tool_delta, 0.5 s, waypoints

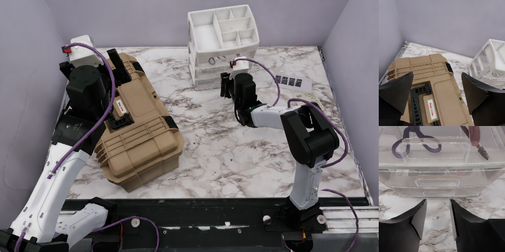R 150 852 673, -18 28 94, 98 -1 19, 40. L -232 568 504, -17 8 98, 97 -19 19, 87. Camera 952, 0 87 49, 100 0 0

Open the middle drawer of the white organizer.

R507497525500502500499 L500500500
